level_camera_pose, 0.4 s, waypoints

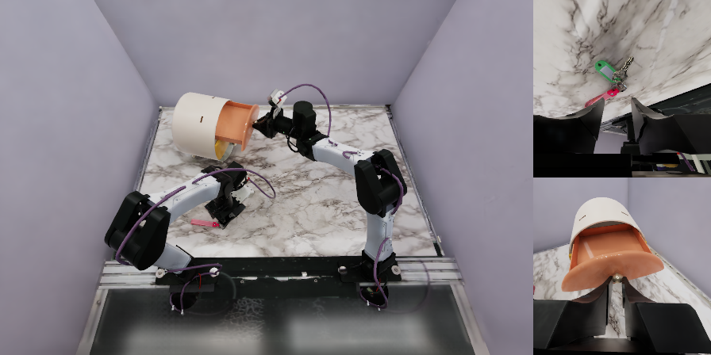R -33 637 587, -87 7 49, 49 1 87, 18. L -164 810 285, -2 100 -1, 72 0 -70, 50. Camera 852, 0 87 49, 100 0 0
R492659397413507549549501587018 L459703321498600499572500430050

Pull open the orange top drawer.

R494659395413507548548501587005
